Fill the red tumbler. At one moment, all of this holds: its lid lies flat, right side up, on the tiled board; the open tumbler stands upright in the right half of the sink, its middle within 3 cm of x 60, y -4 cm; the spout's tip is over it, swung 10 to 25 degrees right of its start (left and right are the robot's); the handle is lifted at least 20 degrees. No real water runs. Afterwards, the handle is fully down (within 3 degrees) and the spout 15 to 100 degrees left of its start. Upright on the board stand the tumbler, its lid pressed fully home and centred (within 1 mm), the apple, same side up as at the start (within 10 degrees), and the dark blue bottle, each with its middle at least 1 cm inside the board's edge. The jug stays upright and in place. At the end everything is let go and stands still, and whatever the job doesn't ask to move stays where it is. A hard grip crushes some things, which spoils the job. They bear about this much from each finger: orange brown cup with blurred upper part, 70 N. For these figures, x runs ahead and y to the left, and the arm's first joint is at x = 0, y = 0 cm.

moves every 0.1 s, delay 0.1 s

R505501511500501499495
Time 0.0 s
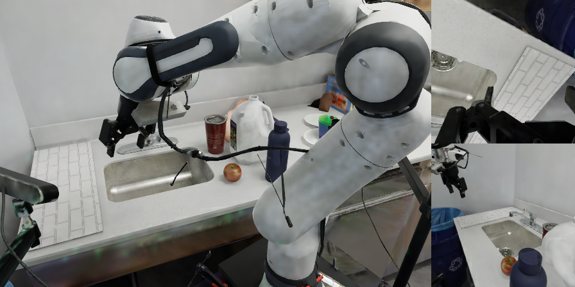C530 R438612428470595503437482425088e558530363

R510502521
R517503538499502497487
R520503546499502496491
R525504557499503495482
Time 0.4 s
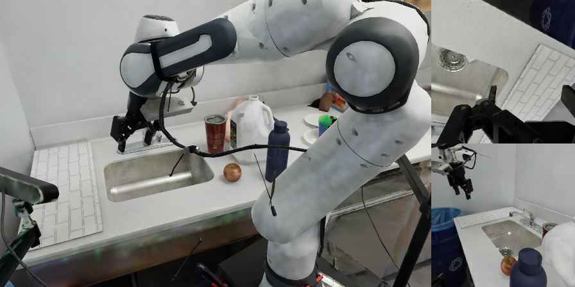C530 R445613441473596503434484427073e555529366

R527505560499503495489
R528505562499503495479
R527504562499503495488
R527504561499503494477
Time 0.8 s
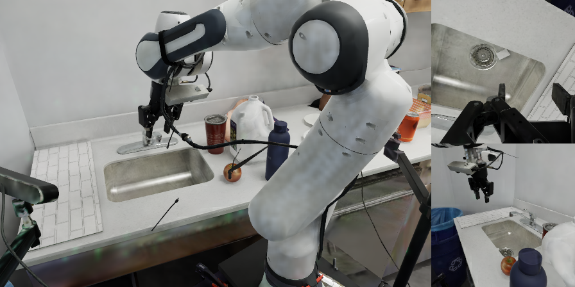C530 R457616467480598503429487431052e547527376

R528504561499504494487
R527504562499504495477
R527504562499503495486
R527504562498503495484
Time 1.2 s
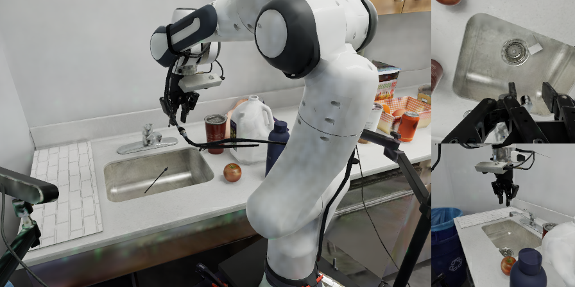C530 R470618493487599503424492435031e538527390

R526504562498503495491
R528504563499503495495
R528504562499503494500
R524503555499503495500
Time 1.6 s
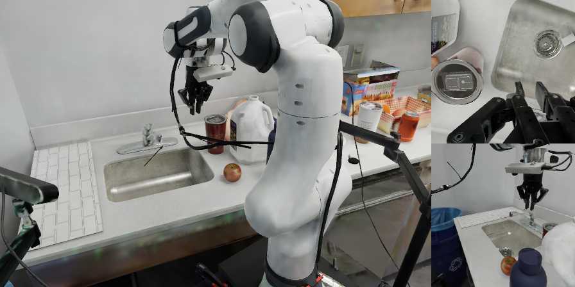C530 R483621521496600501420497440022e529533409

R521502551498503496500
R517501539499502497500
R512500530499502498500
R504499513
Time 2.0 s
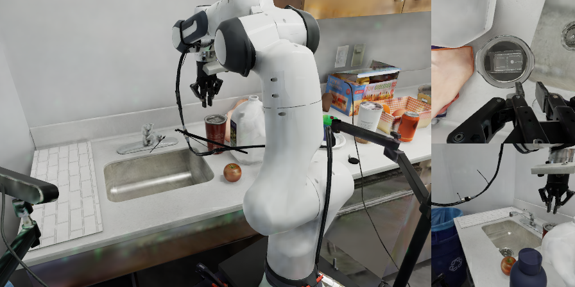C530 R490622536500600500418500442022e525539420

R500499503
R499499499
hold
hold
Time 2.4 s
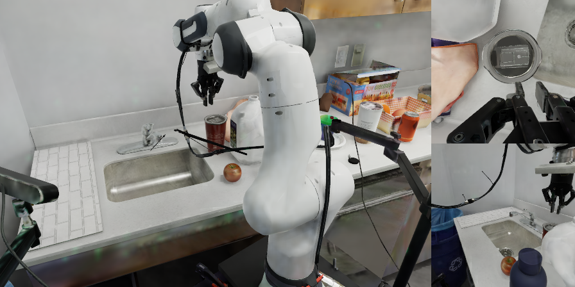C530 R490622536500600500418500443022e524540422

hold
R500501500500507500500
R500503501500515500500
R500506503500523500500
R500507504500529500500
R500508505500531499500
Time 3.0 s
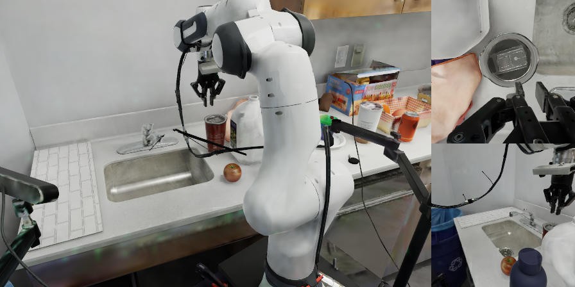C530 R491624537500600499404499473022e523541423

R499507505500531499500
R499506505500531500500
R500507505500531500500
R500507506501531500500
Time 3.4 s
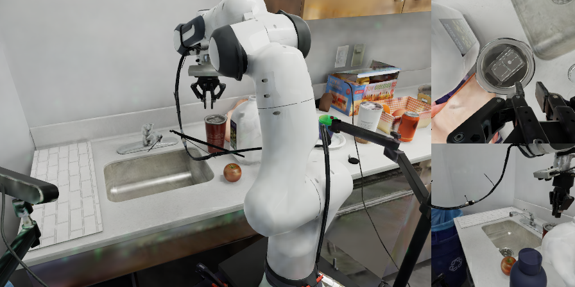C530 R491627538500600499402500520022e521542424

R498507506501531499500
R498507505500531499500
R500507504500531500500
R500506504500527500500
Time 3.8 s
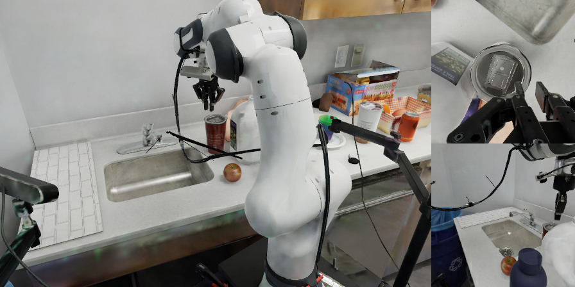C530 R491630540500600499422500563022e520543425

R500506503500524500500
R499509502500514500500
R499513503501505500500
R500514503
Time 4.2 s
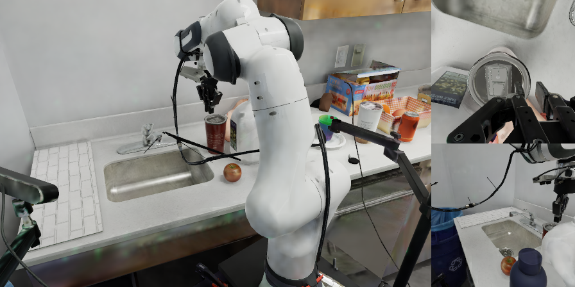C530 R491633540500600499438500579022e519544426

R500513502
R499507501500500500478
R499503501500500500478
R499500501500500500481
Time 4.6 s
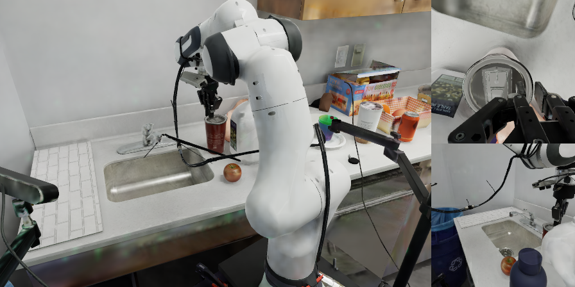C530 R491637541500600500439500579010e518545427

R499500501500500500490
R499500501500500500491
R499500501500500500491
R500495500
R500490500
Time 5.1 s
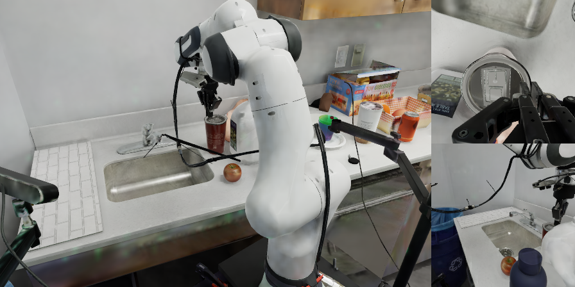C530 R491636541500600500439500579009e518545427

R500482500
R500478500
R501481499
R502485500
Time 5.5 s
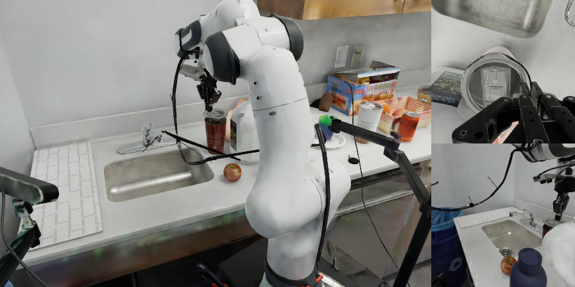C530 R490629541499600500439500579009e519544426

R502493500
R501497500
hold
hold
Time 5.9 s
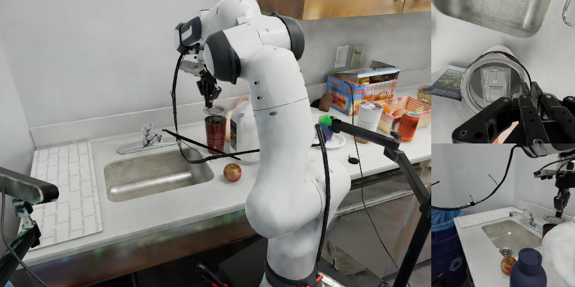C530 R491627541499600500439500579009e519544426

hold
hold
R494500490500497499491
R487500480500495500491
R476500466501491500491
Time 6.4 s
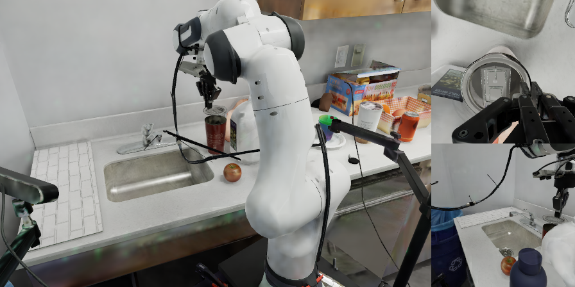C530 R488627537500600499436501577009e520542422

R473500458501489500491
R468501449500487500491
R465500446500486500491
R464500445501485500491
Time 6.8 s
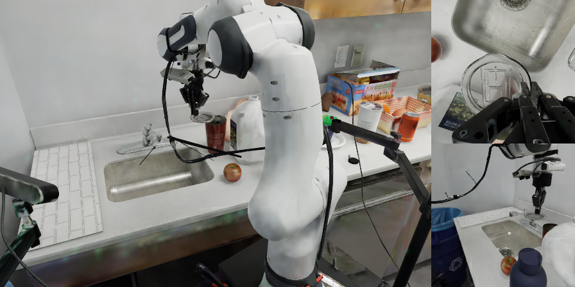C530 R472627514500600499420501560009e523534410

R464501444501486500491
R464502444500486500491
R464502446500486500491
R461504448500485501491
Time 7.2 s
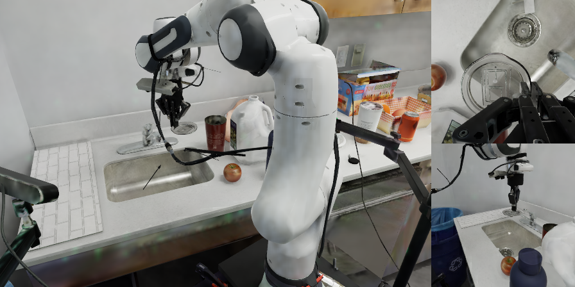C530 R457627493501600499410501544009e526531401

R460507449500485501491
R458511451500485500491
R456514453501485500491
R454518457501485500491
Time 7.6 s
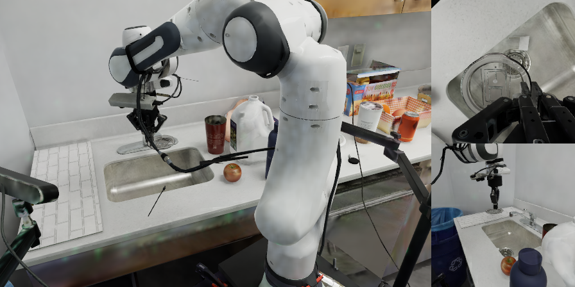C530 R439631471500600500402500522009e524530396

R454522460500485500491
R452525464500485500491
R450526465500485500491
R450528466500485500491
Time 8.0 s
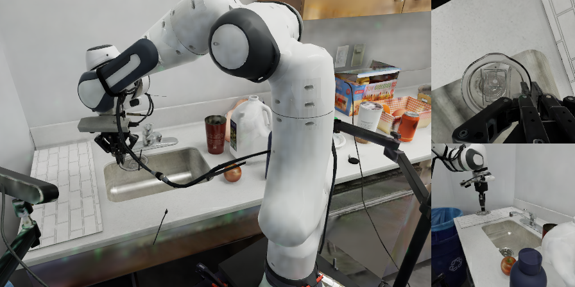C530 R419641454500600500400500499009e515533397

R450529468500485500491
R450529469500485500491
R450529468500485500491
R452526469500487500491
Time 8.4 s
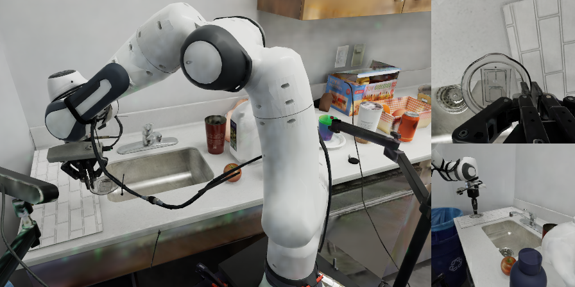C530 R398654439500600500403500475009e501540399

R456524472500488500491
R468523482500491500491
R479524489499494500491
R491521497500497500491
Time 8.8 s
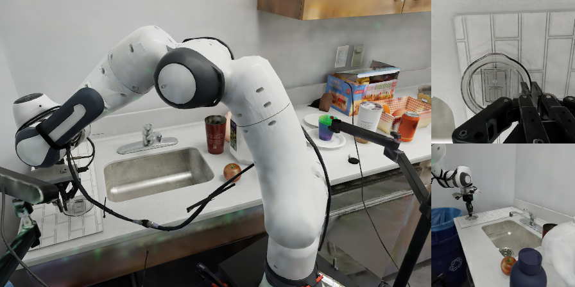C530 R384664430500600500407500462009e489548400

R496516500
R499509501
R499507501
R499503501500500500514
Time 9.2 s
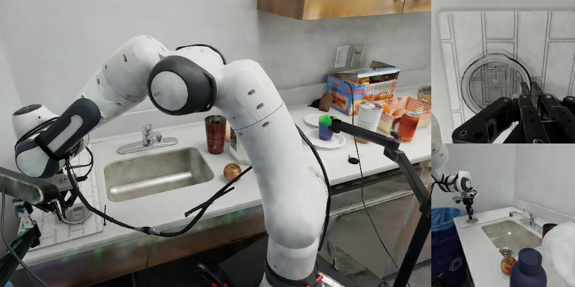C530 R383669430500600500408500461009e487551401

R499501501500500500511
R499500501500500500511
hold
hold
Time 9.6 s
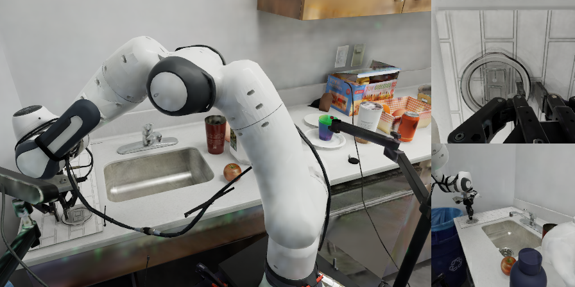C530 R383669430500600500408500461020e487551401

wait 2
R501491501
R502483501
R514474509500507500500
R525473515500513501500
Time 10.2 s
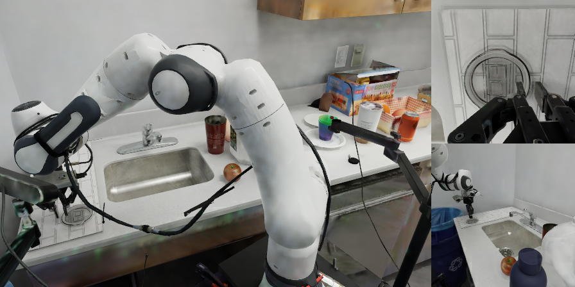C530 R384663431500600500406501465020e490548400

R540473524500518502500
R545471526500522502500
R549469528501523502505
R548469528501523501505
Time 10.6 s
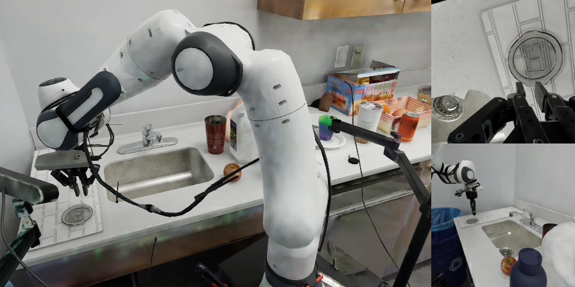C530 R402651443498600502400499496021e503539398

R549471528500524501506
R547471529500524502500
R548473531501524502500
R549475531501524501500
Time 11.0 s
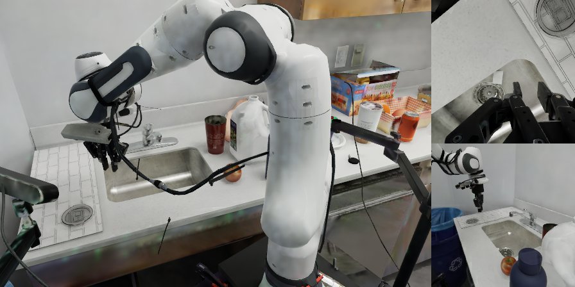C530 R422638456497600503405496532027e518531395

R549479534501523501500
R549481537501523501500
R550486537501521501500
R549488538501520501500
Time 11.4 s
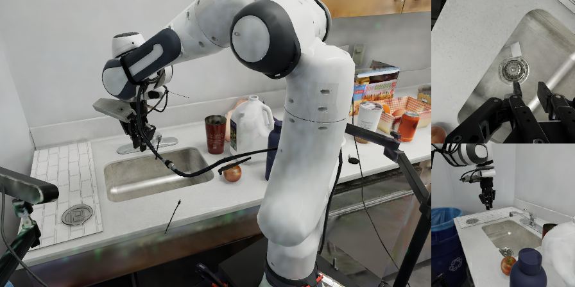C530 R443630472497600505422494562027e529528393

R548492540501520501500
R548494541501520501500
R547497541501520501500
R546497542501520501500
